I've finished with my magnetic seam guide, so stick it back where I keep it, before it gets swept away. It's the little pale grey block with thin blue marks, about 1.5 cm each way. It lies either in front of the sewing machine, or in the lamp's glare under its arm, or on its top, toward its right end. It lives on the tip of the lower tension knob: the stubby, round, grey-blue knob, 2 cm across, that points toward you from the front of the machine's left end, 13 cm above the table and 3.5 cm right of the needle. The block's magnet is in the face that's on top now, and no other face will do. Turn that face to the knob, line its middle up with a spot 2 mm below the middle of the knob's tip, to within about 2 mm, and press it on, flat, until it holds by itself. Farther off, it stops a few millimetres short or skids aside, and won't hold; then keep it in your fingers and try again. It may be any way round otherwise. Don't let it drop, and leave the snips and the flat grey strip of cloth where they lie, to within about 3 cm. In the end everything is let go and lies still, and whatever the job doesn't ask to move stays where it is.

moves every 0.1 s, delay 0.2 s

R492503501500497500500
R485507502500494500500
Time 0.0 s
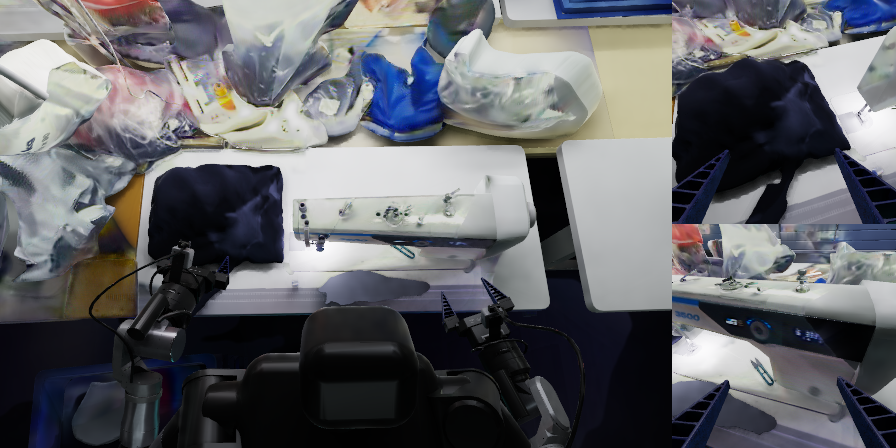C573 R571774298469527591595501532104e595713181 L415773318518558580597503477103e400748200

R474512503500489500491
R466515504500486499491
R456520505500481499486
R449524506500478500490
R443526507500476500484
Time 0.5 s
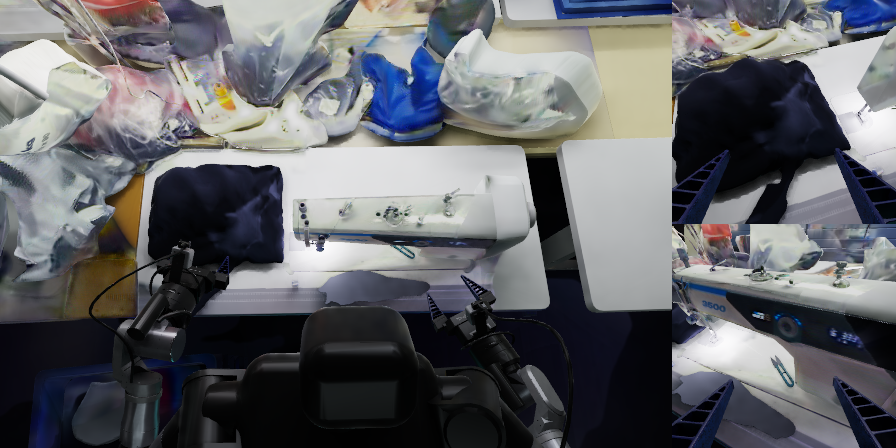C573 R557780300451527582586501551092e603718191 L415773318518558580597503477103e400748200

R440527507500476499489
R440527507500475499484
R440527507500475499489
R441527507501475499484
R440527506501474499489
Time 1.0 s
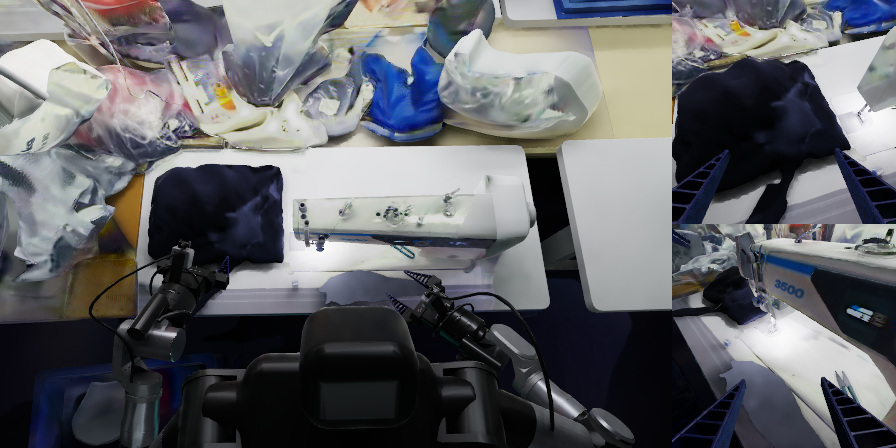C573 R526794303421528554556500583068e612730222 L415773318518558580597503477103e400748200

R441528507500475499484
R441528508500475499489
R445528506501478499487
R448527507501482499492
R453527505500487499492
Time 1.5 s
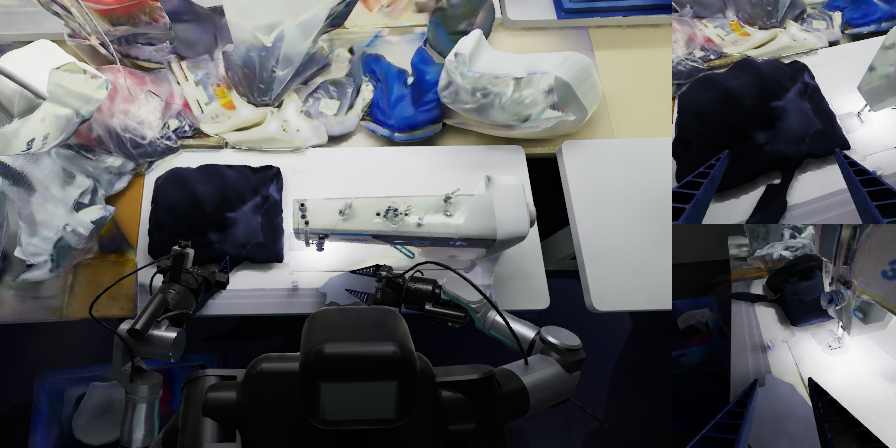C573 R496807306405528515516500599045e601743256 L415773318518558580597503477103e400748200

R456525505500490499495
R464523502500494499500
R469520502
R479516501
R485511501
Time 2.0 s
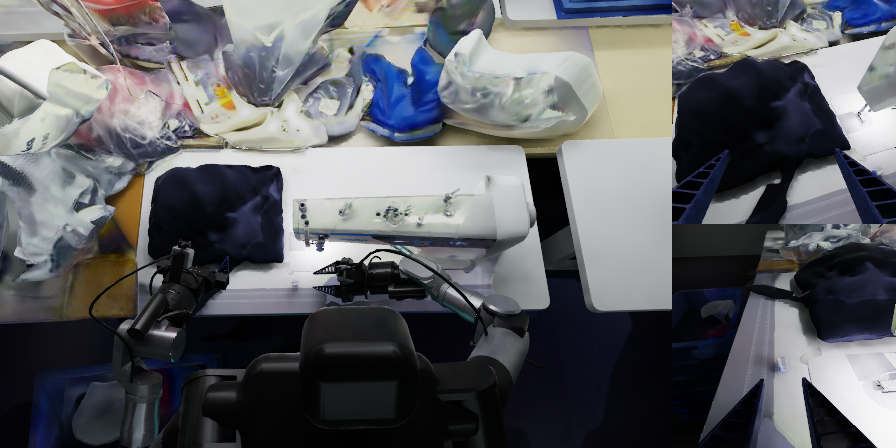C573 R474819308404529500500500600038e581753270 L415773318518558580597503477103e400748200

R494506501
R498501500
hold
hold
R494504500
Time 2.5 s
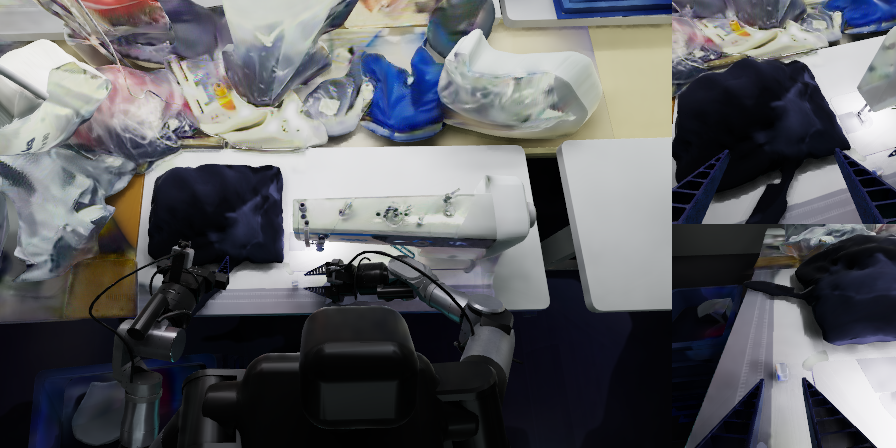C573 R470821308404529500500500600038e574756271 L415773318518558580597503477103e400748200

R488508499
R484510498500499500494
R485510499500499499494
R487507501500500499495
R489505501
R494503500500500500495
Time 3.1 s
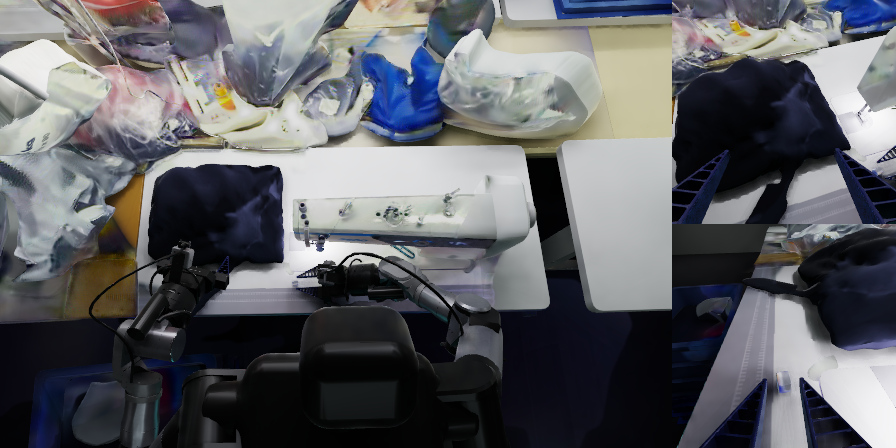C573 R463825307404529500500500600032e568757271 L415773318518558580597503477103e400748200

R498501500500500500495
hold
hold
hold
hold
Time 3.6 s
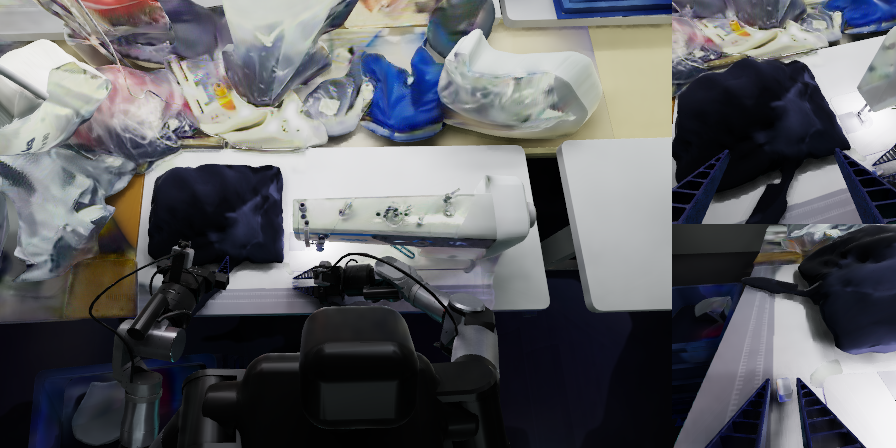C573 R462826307404529500500500600027e565758272 L415773318518558580597503477103e400748200

R500500501500500500474
R500500501500500500474
R500500501500500500487
R500500500500500500487
R500500500500500500487
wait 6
R503492500
R505485500
R510478498495504501490
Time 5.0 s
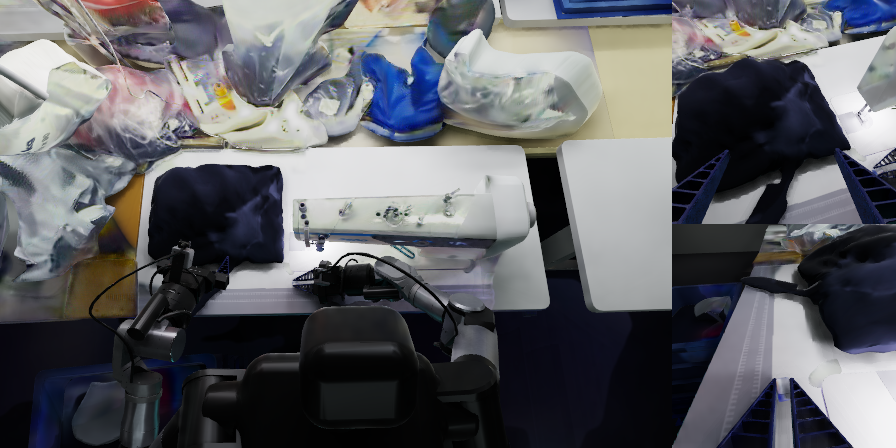C573 R462825307404529500500501600014e568757271 L415773318518558580597503477103e400748200

R512475497490507502490
R514479495485511503490
R513483494481513503490
R515486493479514503490 L507502497500502499500
R515485495479515503490 L515504495501503497500
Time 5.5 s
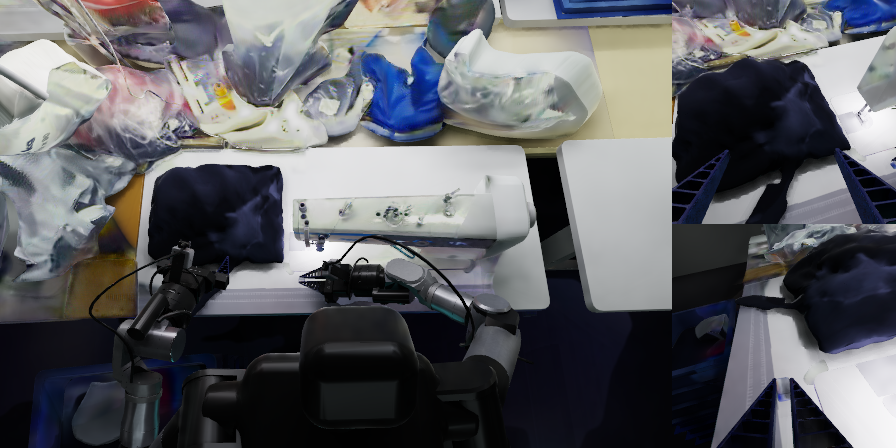C573 R469815307404528510516522596014e581753270 L415773318518558580597503477103e400748199

R515486494478516503490 L526507491501505495491
R515485493478516504490 L533509489501507494491
R515486494479516504490 L542512485501510493486
R515485495479516503490 L549514482502511491491
R515484495478515503490 L555515479502512490485
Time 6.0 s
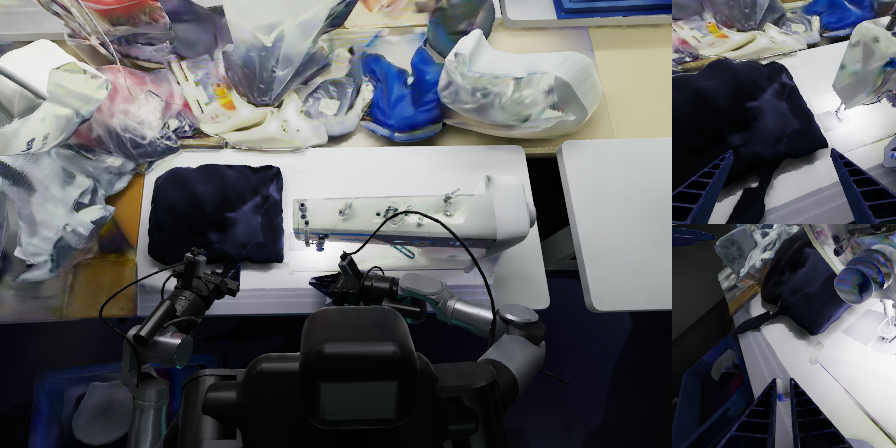C573 R477808306408529527539557572014e593749263 L428777313531554578594496466092e404749195

R515484495478515504490 L558517478501512489489
R516485496479516504490 L559518478501512489484
R516485495479516503490 L558518479501512489489
R514486496480515503490 L558517479501513489484
R512486496481514503490 L558517478502513489489
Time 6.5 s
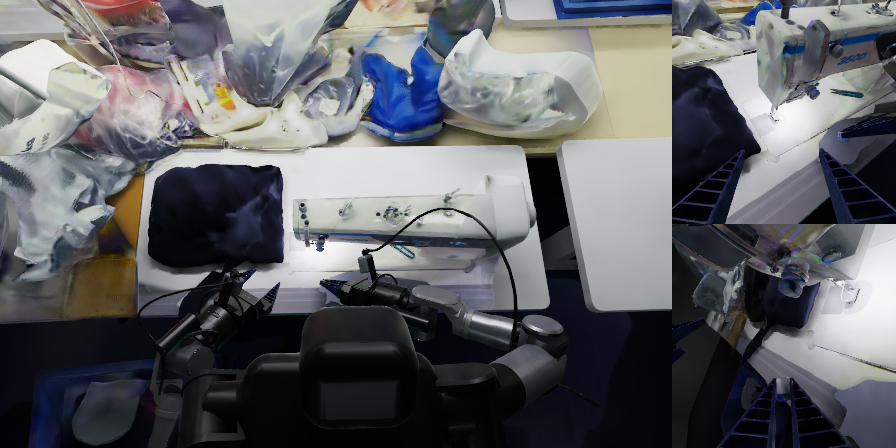C573 R486801305416537540551581530014e601744257 L458784302557543570582482445068e411749189

R511489496485511503490 L554517485501510491488
R509490497488508502490 L549517492500508492493
R507494498491506501490 L540513503501506495495e504517519
R504494499494505501490 L531512510500503497500e503516521
R502498499497503501490 L521508511
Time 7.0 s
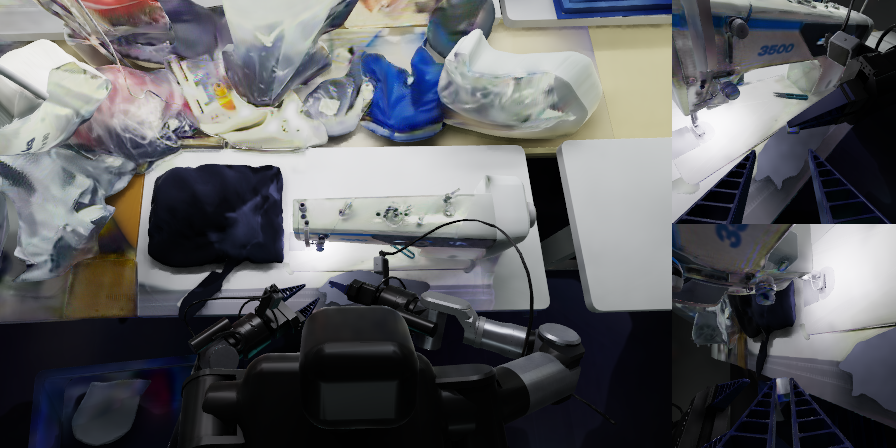C573 R491796304423545545550587499014e606740253 L483792297574532560568472432052e415754192

L515505509
L507503505
L502501501e496501504
L500501500e495499502
hold
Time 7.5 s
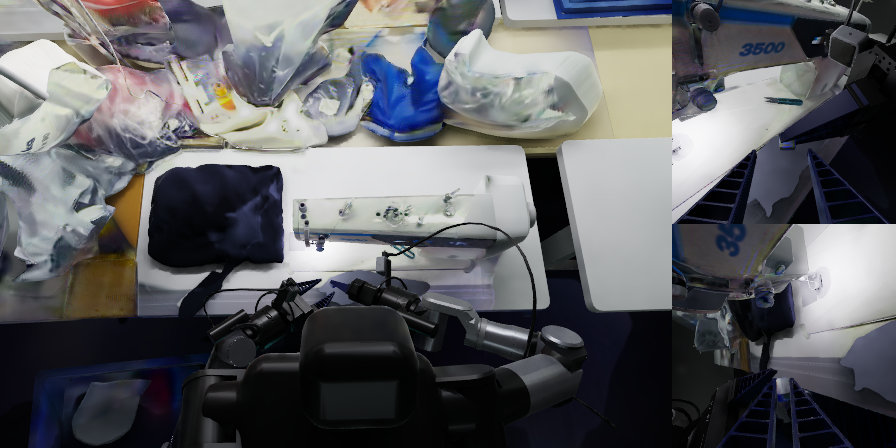C573 R492795303423546545549587495014e607740252 L490795300574531559567472431051e417759197

hold
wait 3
L505501501500500500491
L510501502500500501491
L511501504500500501482
L509500504501501500485e499504508
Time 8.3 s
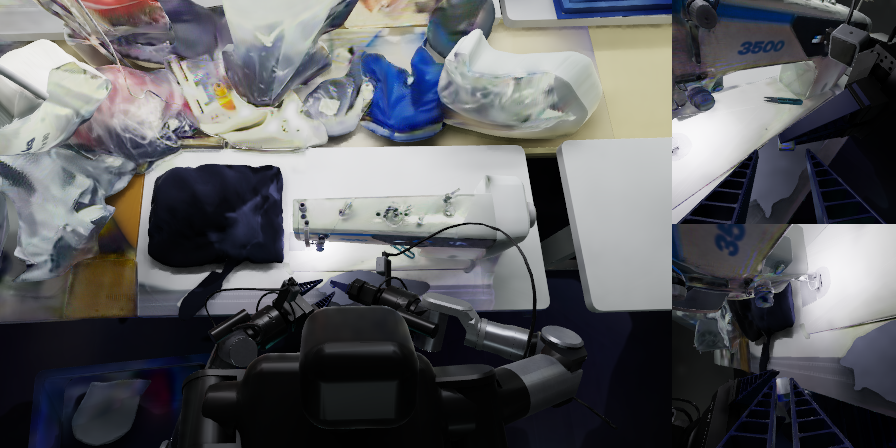C573 R492796303423546545549587495014e606740252 L491795300574532559567472431043e417759198

L505500503501501500487e495501506
L501501500500500500495
hold
hold
hold
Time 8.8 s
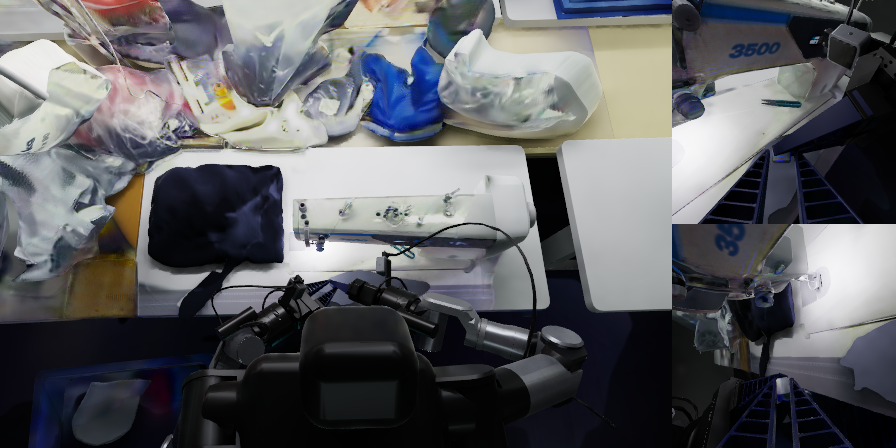C573 R492796303423546545549587495014e606740252 L494795302575531559566472431026e418760200

hold
L500500500500500500491
L500500500500500500491
L500500500500500500485
L500500500500500500487
L500500500500500500488
L500500500500500500493
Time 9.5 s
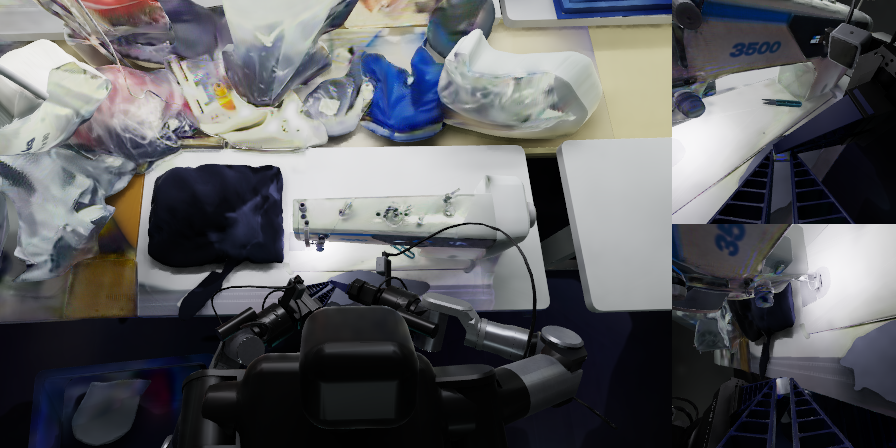C573 R492796303423546545549587495014e606740252 L494795302574531559567472431016e418760200

L500500500500500500493
L500500500500500500493
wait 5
R500500500500500500517
R500500500500500500517
R500500500500500500514
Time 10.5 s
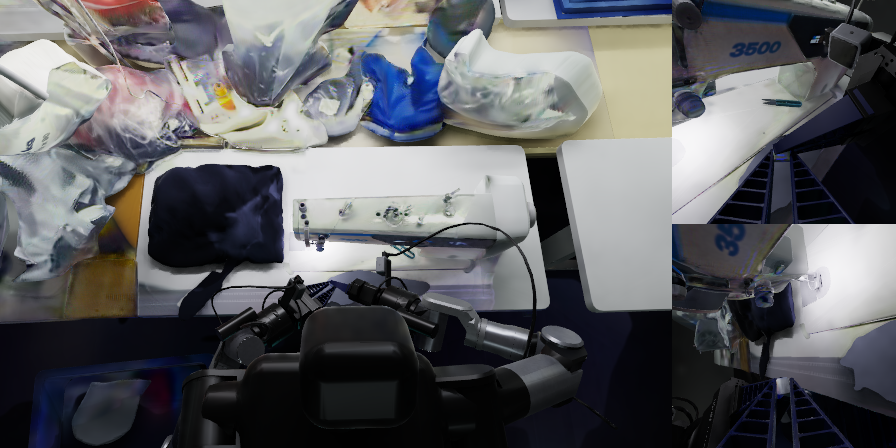C573 R492796303423546545549587495016e606740252 L494795302574531559567472431016e418760200

hold
hold
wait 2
R505497496
R511494492
R517489486 L500500501498499497490
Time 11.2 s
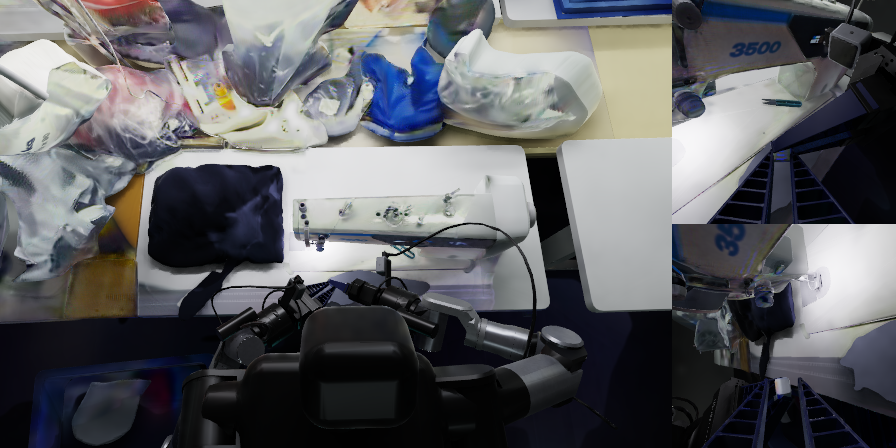C573 R492795303423546545549587495030e608739251 L494795302574531559567472431016e418760200

R521487483 L499500502497498495490
R521486482 L497501504495497491490
R521487483 L496501504493496489490e492499505
R516489487 L494503506490494486490
R511493491 L495502506489493483490
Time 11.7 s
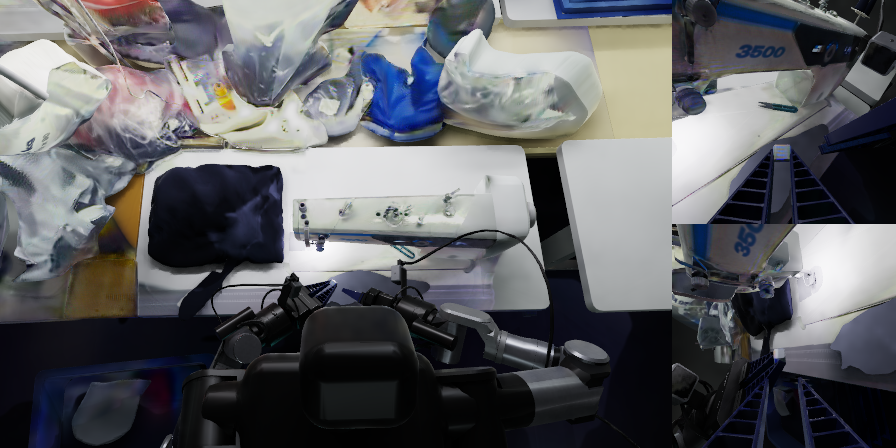C573 R502789295423545545549587496030e614731244 L493795303576526560565459436016e418760200

R505496495 L494503507488492481490
R502498498 L493503507487491479490
L493503507486491479490
L493503507486491480490
L493503507486491479490
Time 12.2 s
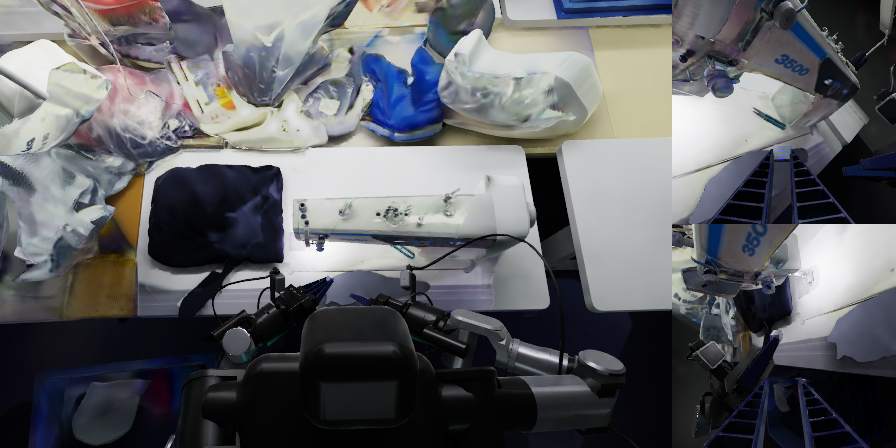C573 R505788293423546545549587495030e617726240 L491795306574513566552426457016e422762200

L493503507486491479490
L493503507487492479490
L494502507487492479490
L494503507487492481490
L495503507489492482490e502501501
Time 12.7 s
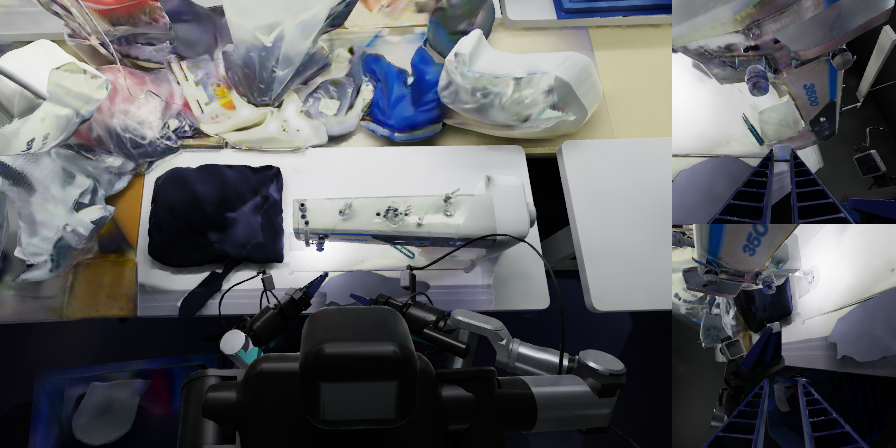C573 R505787293423546545549587495030e617726240 L488795310566503575522404484016e429764200

L495503512491494485490e496503507
L498504515492496489490
L498500517496498494490
L500500515
L499500509
